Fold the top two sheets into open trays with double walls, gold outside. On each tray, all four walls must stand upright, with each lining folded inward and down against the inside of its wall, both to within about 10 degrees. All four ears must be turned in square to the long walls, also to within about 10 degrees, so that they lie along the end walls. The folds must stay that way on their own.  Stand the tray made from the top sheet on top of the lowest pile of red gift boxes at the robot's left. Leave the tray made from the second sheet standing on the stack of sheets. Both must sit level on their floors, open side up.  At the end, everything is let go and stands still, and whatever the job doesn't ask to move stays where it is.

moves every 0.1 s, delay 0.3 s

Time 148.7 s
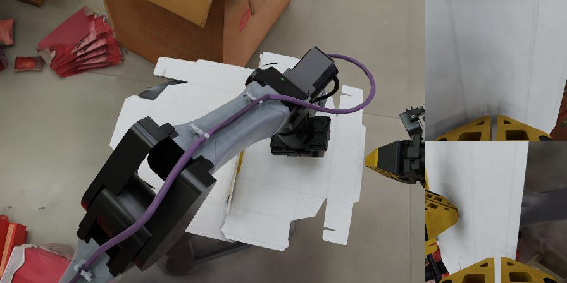C570 R570671304421558519558581491000 L548675307548587488585450481000

R476492498496503507500 L495510497
R478494501498503506500 L495510497
R478495501499502505500 L495511497
R482494503500502505500 L495510497
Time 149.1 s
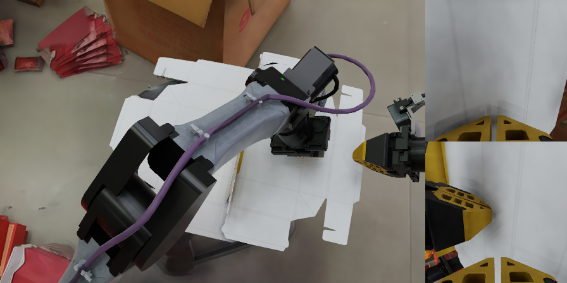C570 R563667304420557517556582489000 L548675307548587488585450481000

R485496503500502505500 L495510497
R486498501500502505500 L495510497
R485499500500502505500 L495511497
R484498500500502505500 L495511497
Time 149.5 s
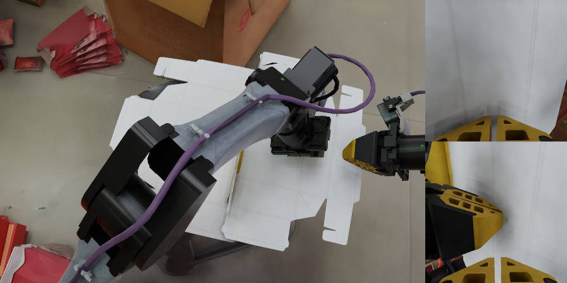C570 R558666305420557517556582488000 L548675307548587488585450481000

R484498502501501505500 L495511497
R487497502501501505500 L495511497
R490497501501501505500 L495511497
R492497499501501505500 L495511497
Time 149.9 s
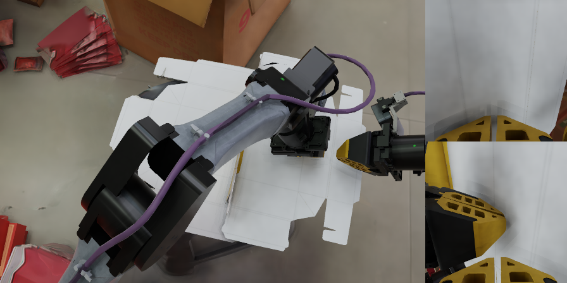C570 R556667305420557517556582487000 L548675307548587488585450481000

R493497498500501505500 L495511497
R493497498500501505500 L495511497
R493496498500501505500 L495511497
R494497498500501504500 L495510497
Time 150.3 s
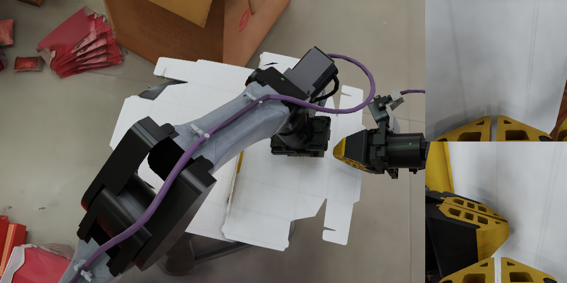C570 R555668306420557517556582487000 L548675307548587488585450481000

R496497499501501503500 L495511497
R497498500 L495511497
R499498501 L495510497
L495511497
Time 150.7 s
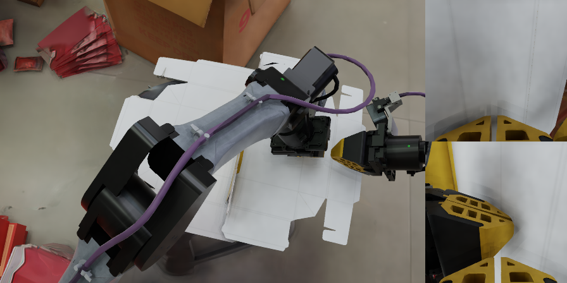C570 R554667305418554518552584486000 L548675307548587488585450481000

L495511497
L495510497
L495511497
R513501497 L495511497
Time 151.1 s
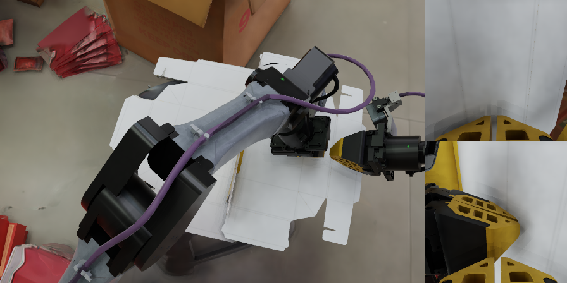C570 R553667305417553519551585487000 L548675307548587488585450481000

R525502495 L495511497
R535503493 L495511497
R542505491 L495510497
R543516485496498500500 L495511497
R541524479493496501500 L495510497
R540527477492495500500 L495511497
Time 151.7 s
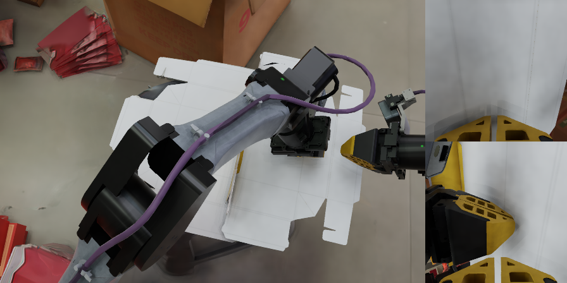C570 R562664306418553524552585491000 L548675307548587488585450481000

R531534479493495500500 L495510497
R522539480493495500500 L495511497
R509545482493494501500 L495511497
R503549485493495501500 L495511497
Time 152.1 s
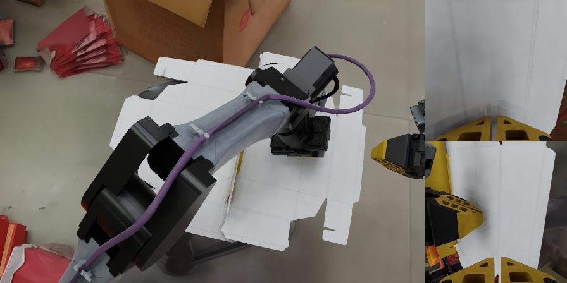C570 R575668304419552525552585490000 L548675307548587488585450481000

R498540488494496500500 L495511497
R496532492496496499500 L495510497
R488523495497497498500 L495511497
R480520494496497499500 L495511497
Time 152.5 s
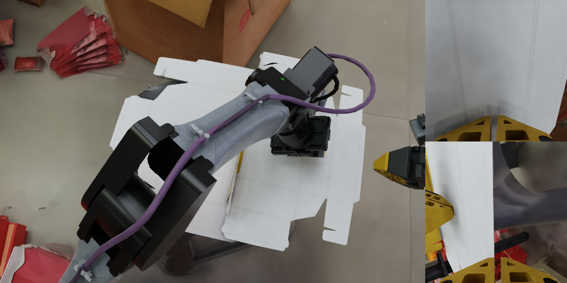C570 R576678302417551522550586488000 L548675307548587488585450481000

R471517495494498500500 L495511497
R470509500496498500500 L495511497
R484495502 L495511497
R490481500 L495511496498500503500
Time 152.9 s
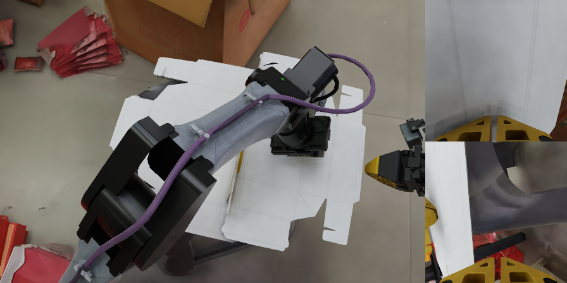C570 R571683301417552519551585489000 L548675307548587488585450481000

R491474499 L495511496498500503500
R491471498497500503500 L494511496498500503500
R489470496496500504500 L494511496498500503500
R487470496495500504500 L494510496498500503500
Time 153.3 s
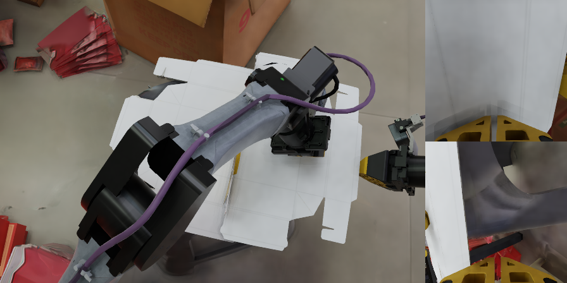C570 R570682303419555520555583490000 L548675308549587489584450481000

R482472496494500505500 L494510496498500503500
R480474496494500505500 L494510496498500503500
R476478496494501505500 L494510496498500503500
R475482496494501505500 L494510496498500503500
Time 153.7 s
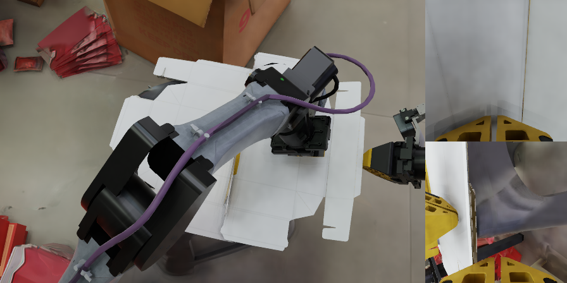C570 R568673304420556521555583492000 L548675308549586489584450481000

R481488495494501504500 L494510496498500503500
R484493499496501503500 L494510496498500503500
R486497500496502502500 L494510496498500503500
R486498501497501501500 L494510496498500503500
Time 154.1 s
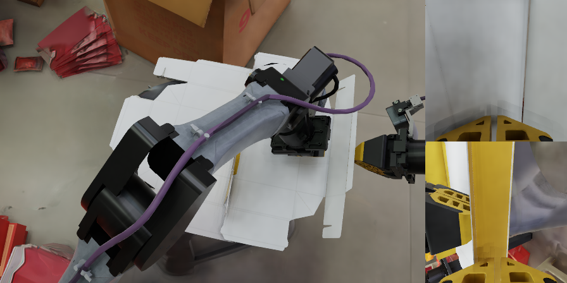C570 R561667304418554519553584490000 L548675308549586489584450481000

R489499501 L494510496498500503500
R491500501 L494510496498500503500
R493502501 L494510496498500503500
R492502501 L494510496498500503500
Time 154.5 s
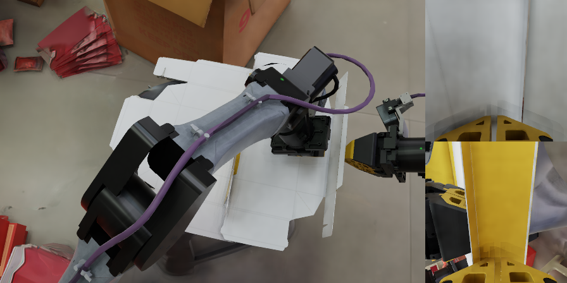C570 R557667304418554518553584488000 L548676308549586489584450481000

R491502502 L494510496498500503500
R491502502 L494510496498500503500
R494501502 L494510496498500503500
R497501501 L494510496498500503500
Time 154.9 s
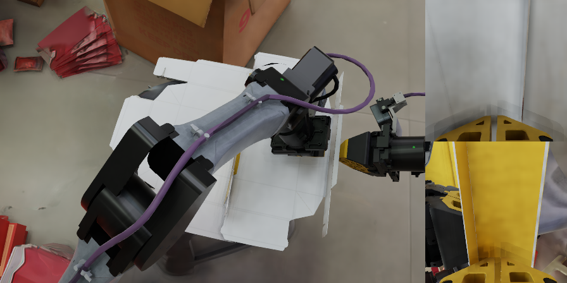C570 R555667305418554518553584487000 L548676308549586489584450481000

L494510496498500503500
L494510496498500503500
L494510496498500503500
L494510496498500503500
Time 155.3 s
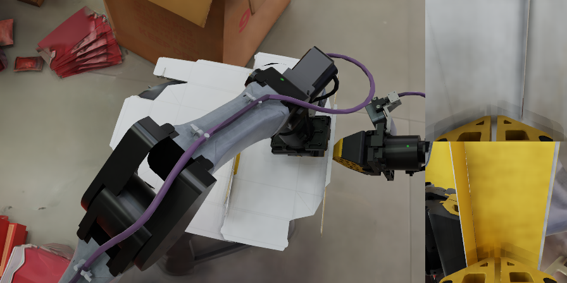C570 R553667305418554518553584487000 L548676308549586489584450481000

L494510496498500503500
L494510496498500503500
L494510496498500503500
L494510496498500503500
R497500502 L494510496498500503500
R493500503 L494510496498500503500
R493500503 L494510496498500503500
R495500503 L494510496498500503500
R498500502 L494510496498500503500
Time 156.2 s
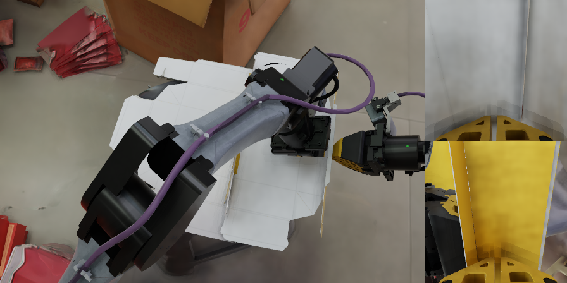C570 R553668305418554518552584487000 L548676308549586489584450481000

R498500502 L494510496498500503500
R506501501 L492495497498500503500
R513502499 L489481497498500503500
R520503498 L487469498498500503500
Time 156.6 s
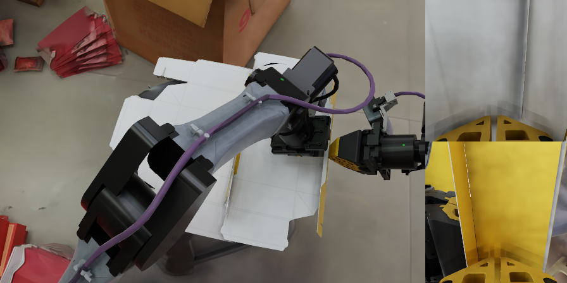C570 R552668306418554518552584486000 L548676308549586489584450481000

R526506496 L474469503500500511500
R532510494 L462471506502500518500
R526522492497500501500 L455471512505500523500
R517532490495499502500 L449474517507500525500
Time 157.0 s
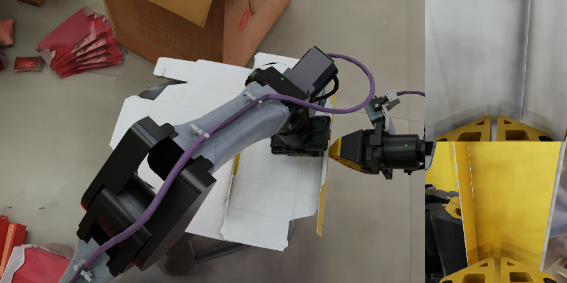C570 R555666306418554520553584490000 L547675307546588487586452482000

R510536490495498501500 L446478518507500527500
R508536492495498501500 L443484516506500528500
R508533494497498500500 L456488510503501522500
R508531497 L468491504501502515500
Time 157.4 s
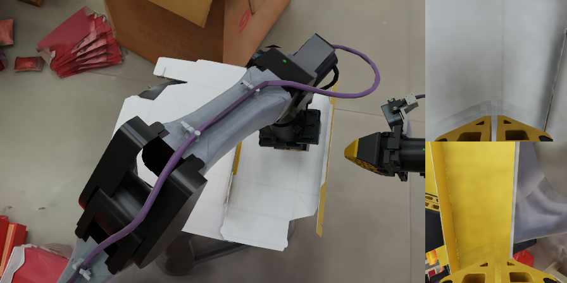C570 R560671305417553520551585489000 L536671311527596493594473482000

R507528498 L480496501500502508500
R507525499 L487500501500502504500
R505522499 L490504501500502503500
R504520498 L491508501
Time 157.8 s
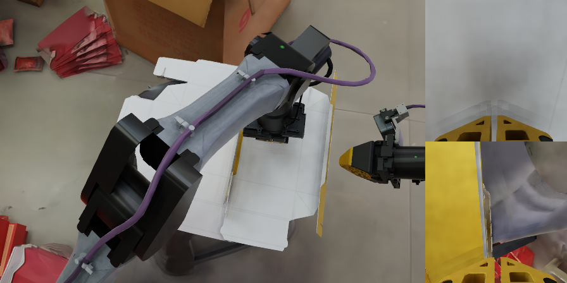C570 R560677304416552519550586488000 L528672313511599496598488482000

R501518497 L493508504
R498517497497500499500 L495506506
R495517496496500499500 L496506506502502500500
R492516495495500500500 L496508506502502500500
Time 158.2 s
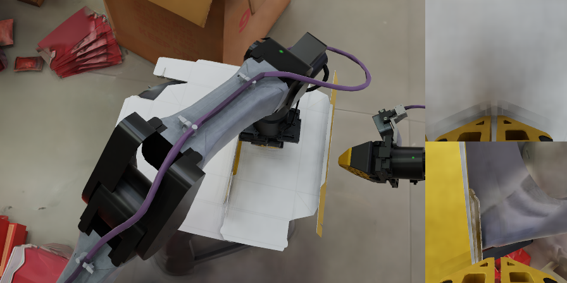C570 R561679305417552520551585490000 L526675312508599493598491482000

R488513496495500500500 L496508506502502500500
R486510498496500500500 L496508506
R487503498496500500500 L496508506
R490496501 L496508506
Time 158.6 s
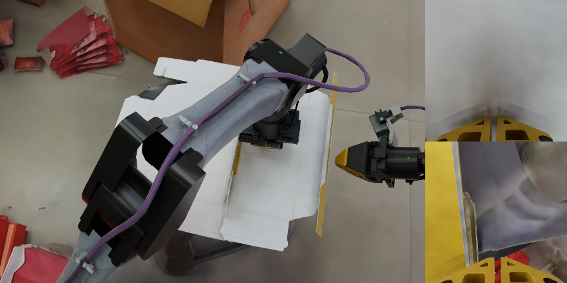C570 R559681305417553520552585490000 L526675312508599494598491482000

R497487502 L496508506
R500481502 L496508506
R496474502 L496508506
R492472501 L496508506
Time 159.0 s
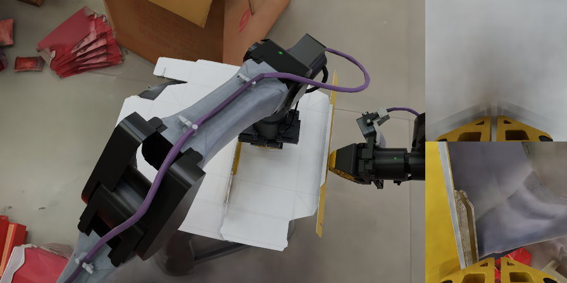C570 R555682305417554518552584488000 L526675312508599494598491482000

R491477498497501502500 L496508506
R488483497496500502500 L496508506
R487488496495500503500 L496508506
R487490495495500503500 L496508506
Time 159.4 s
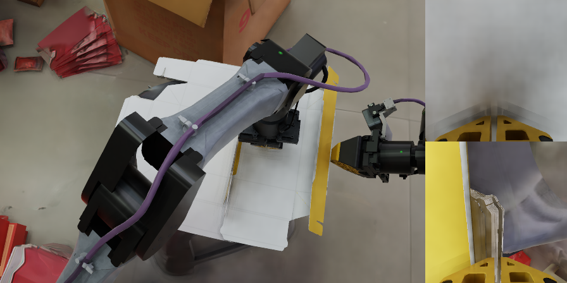C570 R555674307419555520554584491000 L526675312508599494598491482000

R488490495495500503500 L496508506
R491492495496501502500 L496508506
R492494496496501502500 L496508506
R492495497497501501500 L496508506
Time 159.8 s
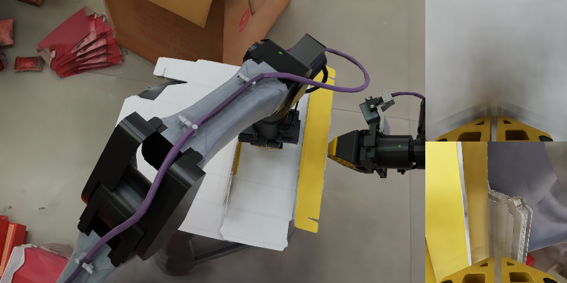C570 R551671307418554520553584490000 L526675312508599494598491482000

R492495500 L496508506
R493495500 L496508506
R496497500 L496508506
L496508506
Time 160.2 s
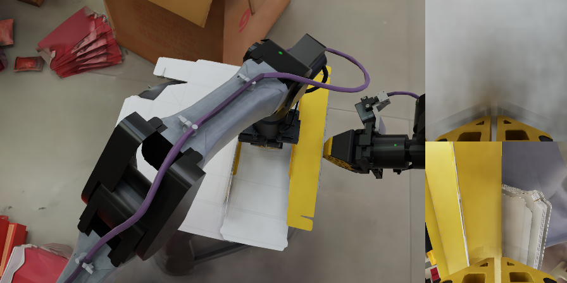C570 R549669307418554519552584488000 L526675312508599494598491482000

L496508506
L496508506
L496508506
L496508506
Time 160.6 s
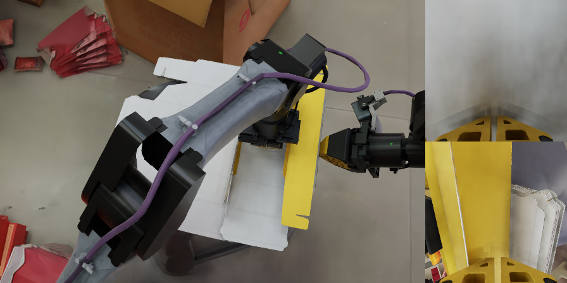C570 R548669307418554519552584487000 L526675312508599494598491482000

L496508506
L496508506
L496508506
L496508506
R509494499 L495496506
R517488497 L494484506
R517485497497498497514 L493469507
R517483500496497493507 L493454507
R512487500496496492500 L493450507
R510491496493495487500 L491446504504501499500
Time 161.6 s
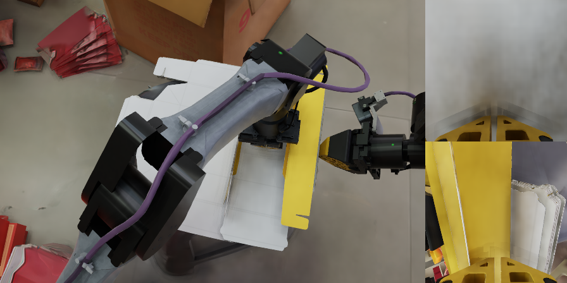C570 R549667306417553518551585486002 L526675312508599494598491481000

R510493494490494484505 L488445499504501498500
R511492495489493480510 L487444499505501498500
R509491495489493479508 L489437501507501496500
R509491493488494478509 L489438503508501495500
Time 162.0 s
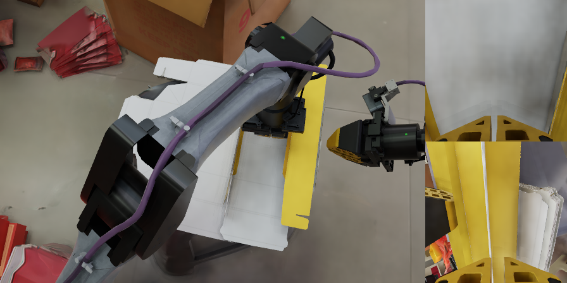C570 R552662308420559515557581485005 L527668314509599495598490481000

R510492492487496477506 L489442503507501495500
R512492493488497476508 L486450503506501497500
R512492494489497475505 L484457502504501498500
R510492494490498475508 L477461502502501500500
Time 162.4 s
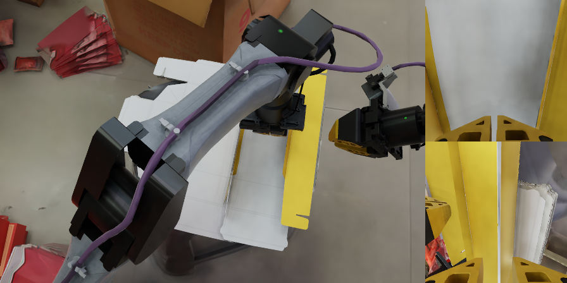C570 R552658309430571506570570485019 L526661314512599498598488481000

R510492495491499475506 L472461503502502501500
R508494495492499476509 L461462504504501500514
R508496497494500477506 L452462504508500500509
R508498497495501479500 L454463503510500499505
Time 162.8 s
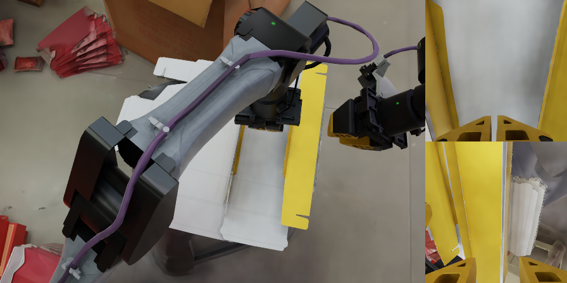C570 R551655309444583499582555483029 L523660315510599497598489482000

R508499498496501479506 L458462511514500498504
R508499500497502479506 L462465516516501497507
R508498502498501480500 L464469515515501497500
R508498503500502480505 L461470515515501498507
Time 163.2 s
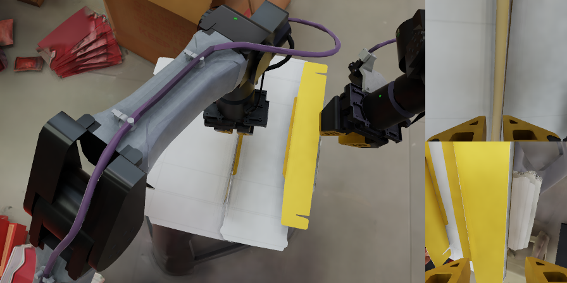C570 R549654308457590495589542482037 L508658313506600495599493485009

R508498504501502479505 L459470516516501499507
R509498504502502480500 L463469515516501499500
R508499505503502479506 L461469515516501500508
R509501507504502479506 L462470516516501500508
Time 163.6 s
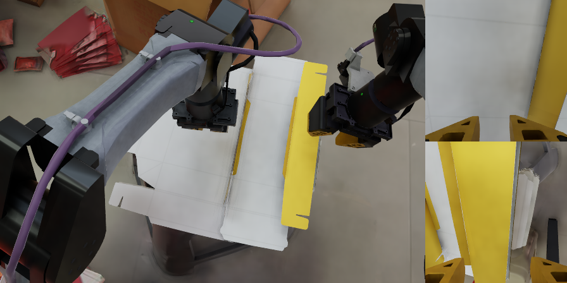C570 R547654308468594493594530482044 L496659314505600501599495487020

R509502508504503480500 L463471515516501500500
R512502508504503483500 L474471514514501500500
R513502507504503485506 L479471513513501500508
R514502507504503485506 L482471513513502500508
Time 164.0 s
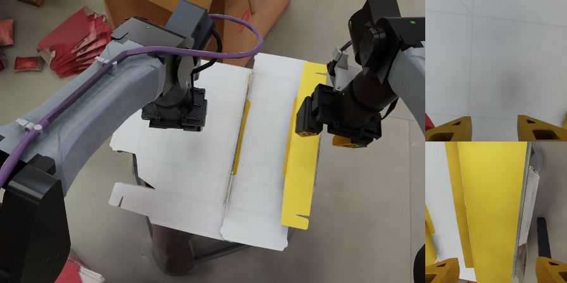C570 R544654308479598494596519482050 L484659316503600507599498489027

R512502507504502486500 L481472510512502500500
R511502506504501486500 L480471510511501500500
R511502506503501487500 L483470511511501500500
R513501506503502488500 L485471510511501500500
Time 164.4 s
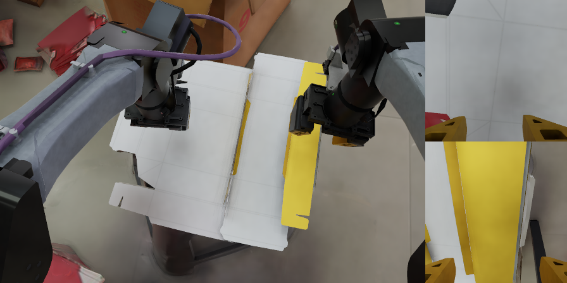C570 R543654309486599495597513481055 L478659317502599510599499490035

R513501506503502488500 L486471509511501500500
R513501506504502488500 L486471508511501500500
R512501507504501488500 L486471509511501500500
R512501506504501489500 L489471509510501500500
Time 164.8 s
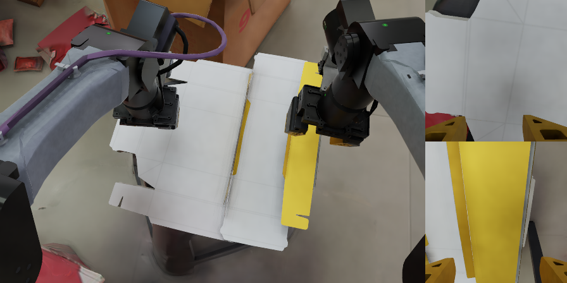C570 R542654309490599496598509480055 L474659318501599512600500491035

R513500507503501490500 L492471509510501500500
R513500506503501491500 L494471508509502500500
R513500506503501491500 L495471508509502499500
R512500506503500492500 L495471508509502499500
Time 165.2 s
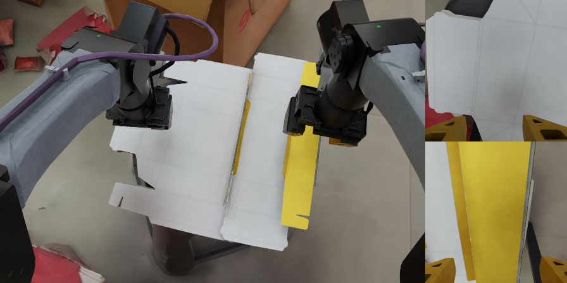C570 R542654309492600497598507480055 L472659318500599513600501491035

R509500505502500494500 L495471508509501499500
R507500503501500496500 L496473507508501499500
R504499502 L498480505506501500500
R502499502 L500489504504501500500
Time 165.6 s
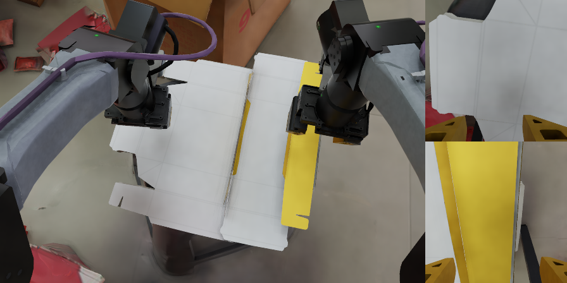C570 R544655310498600498598502480055 L471657319501599516600501490035

L500496503
L501498502
L501498502
L501498502
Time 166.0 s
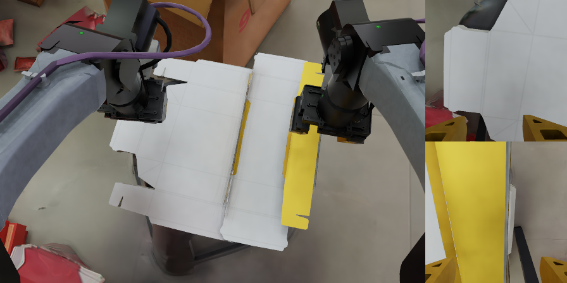C570 R545655310500600499598500480055 L471653319501598521599501489035

L501498502
L501498502
R500502499 L501498502
R499502498 L501498502
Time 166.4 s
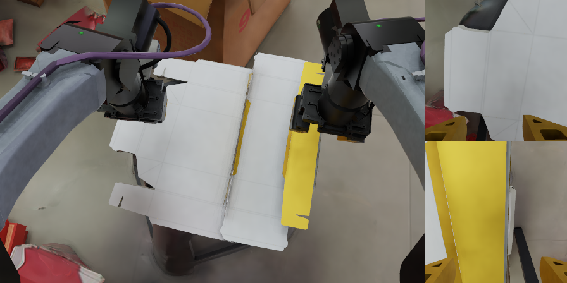C570 R545654310500600500598500480055 L470653319501598521599501489035

R499502498 L501498502
R499502498 L501498502
R500502499
R500502498
R499502498
R499502499
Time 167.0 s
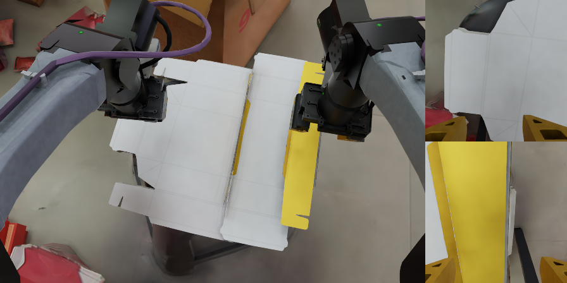C570 R545654310500600500598500480055 L471652320501598522599501489035

R499502499
R500502499
R500502499
R501509498500500500489
R502515498500500500489
R502524498500500500494
R501528501
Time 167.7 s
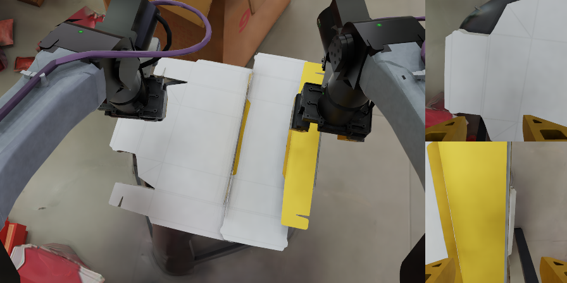C570 R545654310500600500598500480051 L471652320501598522599501489035

R499530503
R499529504
R499528504
R499525504
